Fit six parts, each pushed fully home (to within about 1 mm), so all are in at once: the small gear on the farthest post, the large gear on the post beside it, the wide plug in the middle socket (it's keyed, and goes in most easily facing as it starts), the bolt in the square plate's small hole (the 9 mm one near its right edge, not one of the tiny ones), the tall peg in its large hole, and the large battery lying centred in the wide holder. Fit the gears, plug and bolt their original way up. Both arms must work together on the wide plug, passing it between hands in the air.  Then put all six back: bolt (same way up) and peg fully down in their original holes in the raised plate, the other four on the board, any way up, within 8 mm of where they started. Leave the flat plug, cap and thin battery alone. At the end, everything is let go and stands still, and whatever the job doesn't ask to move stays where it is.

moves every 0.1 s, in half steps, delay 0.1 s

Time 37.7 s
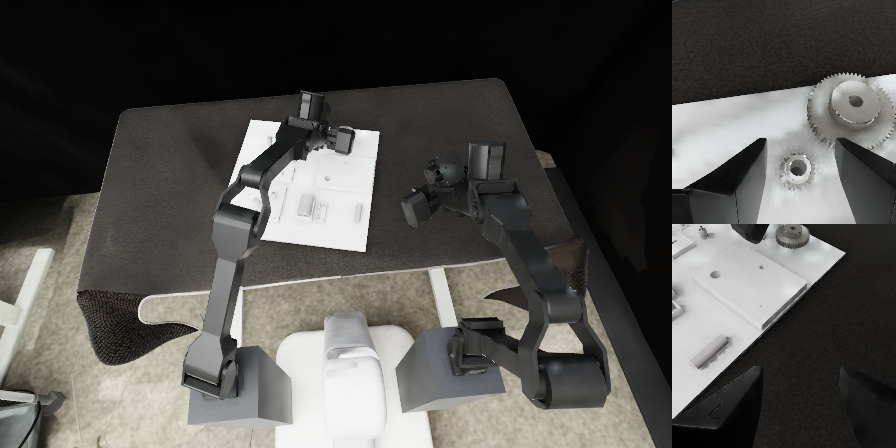C561 R544670365461565565586500551038 L490699429523568569595499469034

L499524502
L499514502500500500472
L502504501500500500472
L500500500500500500487
L498498499500500500495
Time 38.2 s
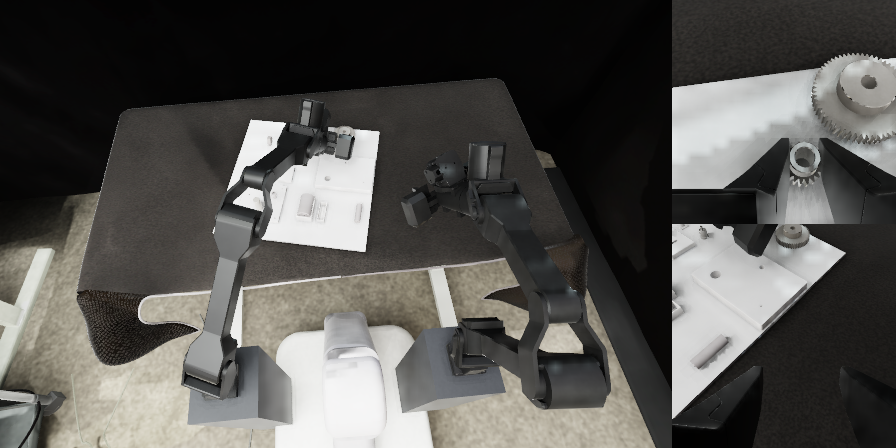C561 R544670365461565565586500551038 L490704429523569569595499470012

L501500498500500500495
L500500500500500500495
L495478502
L492456503500496500490
L465440515500490500490
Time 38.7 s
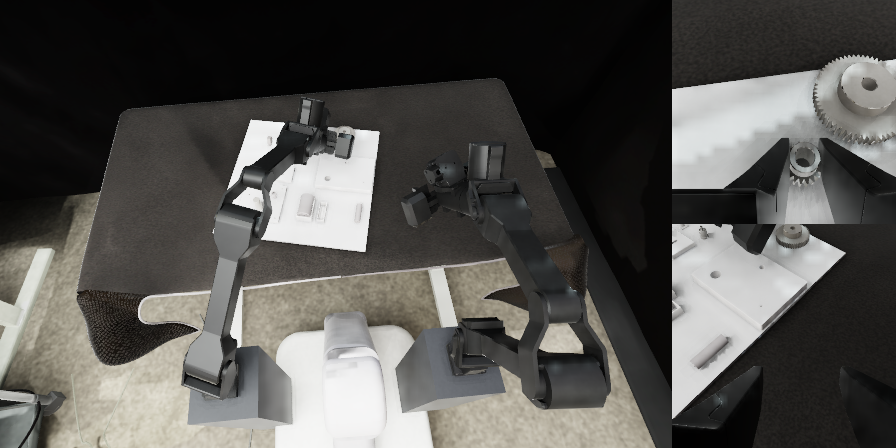C561 R544670365461565565586500551038 L489702429523569569595499470012

L439430527501488498490
L417466537500486500490
L412504544500486500490
L439528532500490500490
L466540517
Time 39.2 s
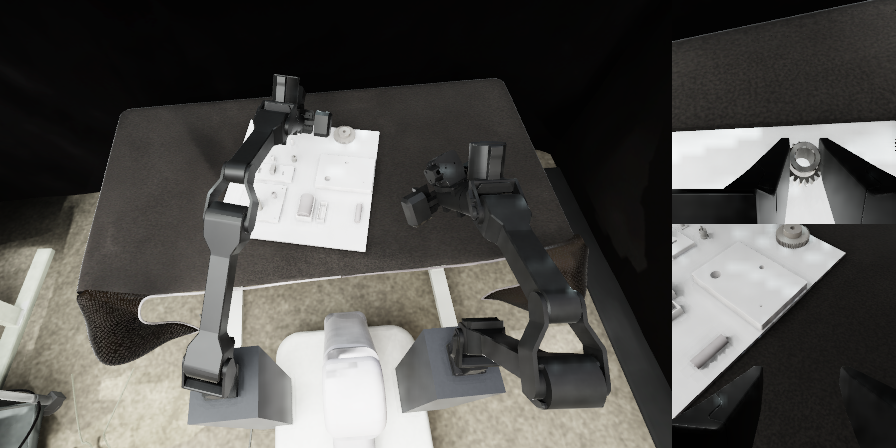C561 R544670365461565565586500551038 L473694438515569571598499481012

L488522508
L497506503
hold
hold
hold
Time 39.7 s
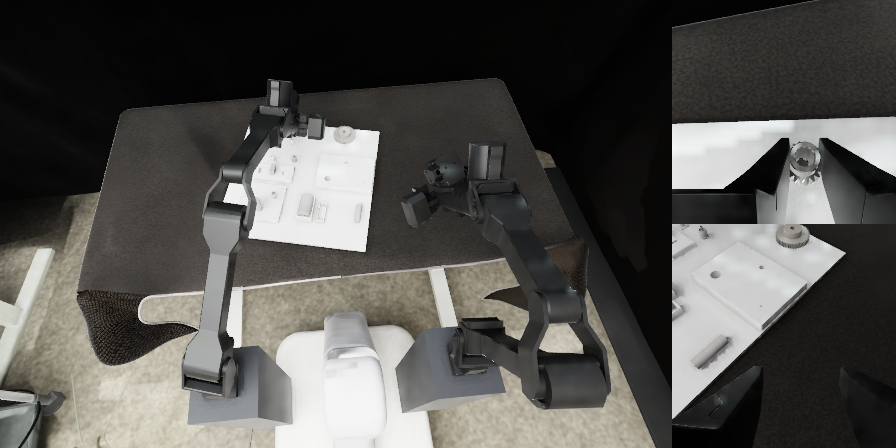C561 R544670365461565565586500551038 L470698439514569571598499482012

hold
L503504499
L506506501503500499490
L502508501
L500508500
L500510500
L500510500
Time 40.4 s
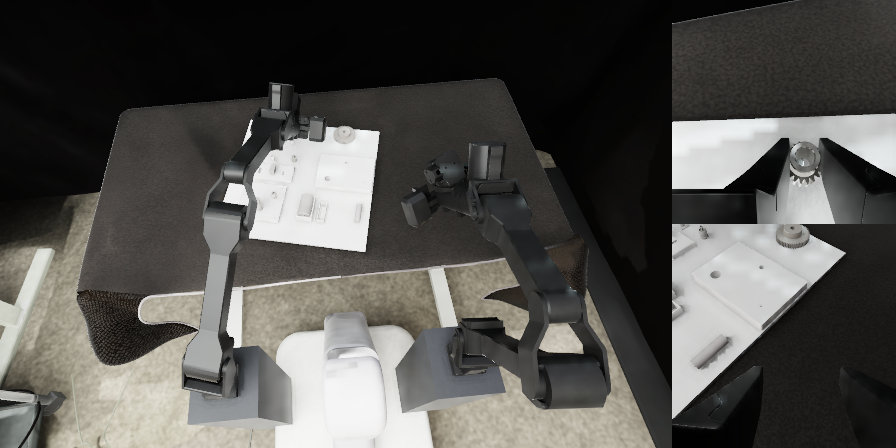C561 R544670365461565565586500551038 L470699439514568572598499481012

L500522500
L500532500
L500526500
L500514500
hold
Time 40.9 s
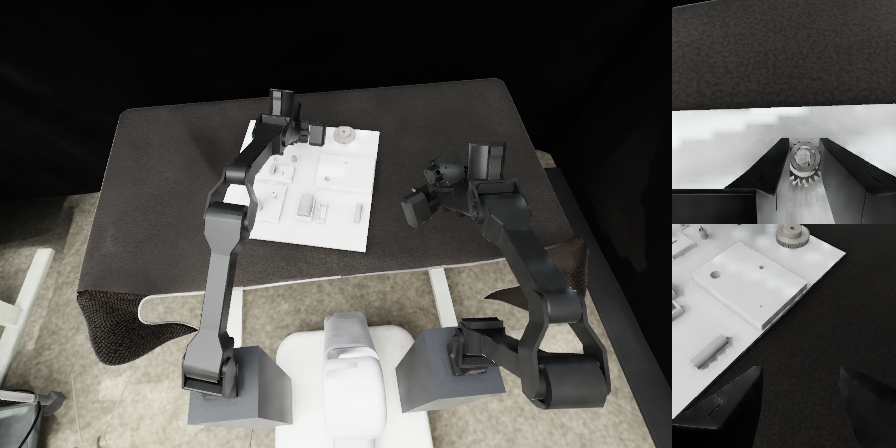C561 R544670365461565565586500551038 L470704439514568572598499482012

hold
hold
L500502500500500500516
L500502500500500500516
L500502500500500500515
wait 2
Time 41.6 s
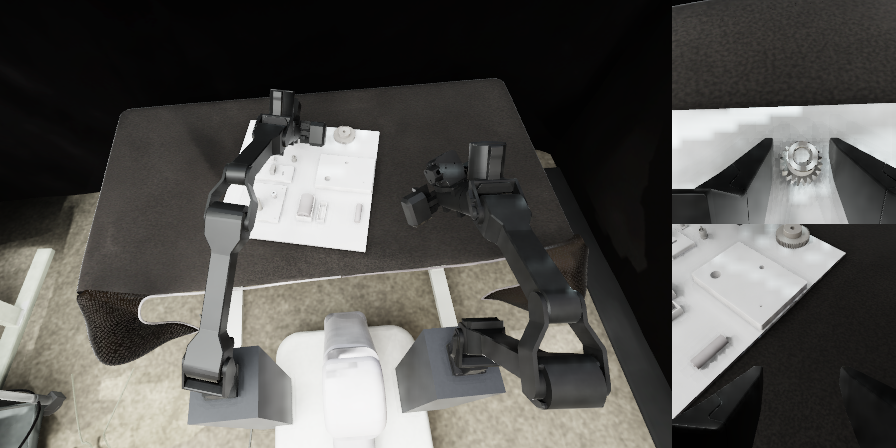C561 R544670365461565565586500551038 L470704439514568572598499482027

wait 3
L501490498
L499480497
L501466498
L500456500
L528466497503504499505
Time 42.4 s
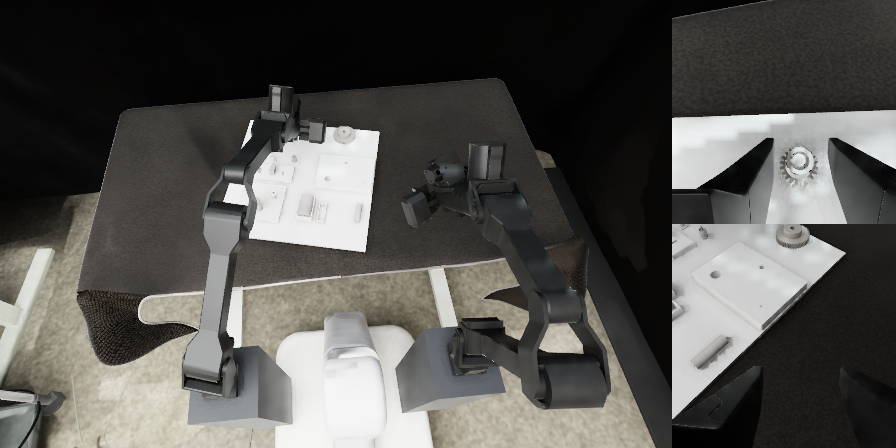C561 R544670365461565565586500551038 L470698439514568572598499482027

L554480496505508498505
L588492494510514498522
L609496492514518498518
L612506491512520497510
L607508492512518497500
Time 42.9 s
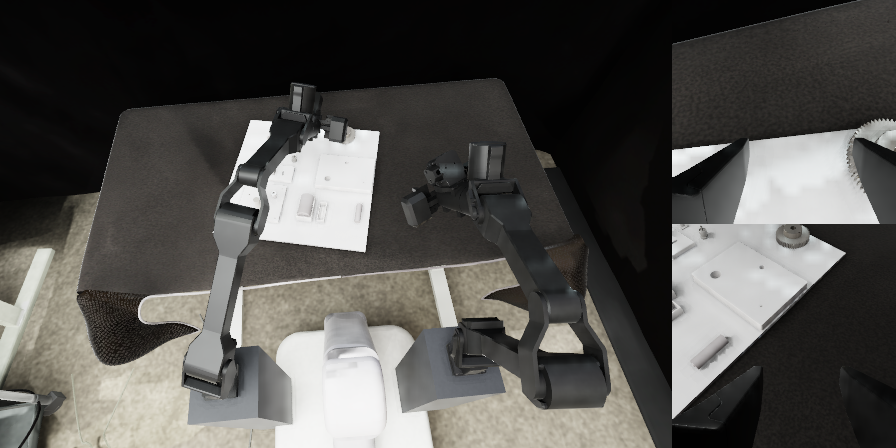C561 R544670365461565565586500551038 L492696437525561575595499470050

L577508495510512498500
L554506498507508499500
L524502500
L506498501
hold
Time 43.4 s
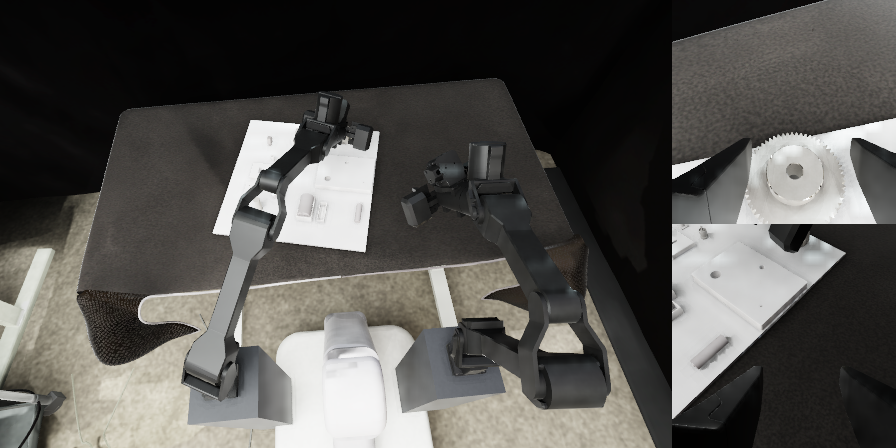C561 R544670365461565565586500551038 L504698436531558576593499463050

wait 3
L498514504
L496528505
L497532503
L497528501
L500514500499500502471
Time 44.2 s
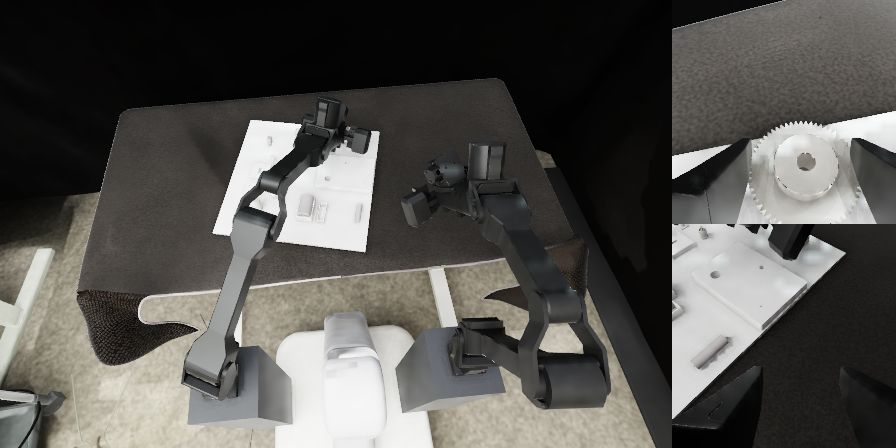C561 R544670365461565565586500551038 L503703437530557576593499464050

L503506499499500502471
L500500500500500500483
L500500500500500500493
L498502499500500500493
L500498500500500500493
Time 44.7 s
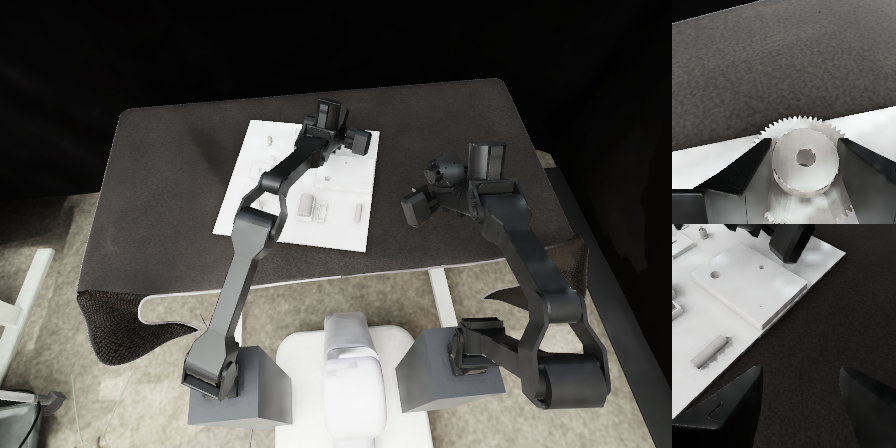C561 R544670365461565565586500551038 L503703437530558576593499463029

L490486498498498499490
L482466496500496500490
L448458489500492500490
L417458484501488498490
L392478482500484500490
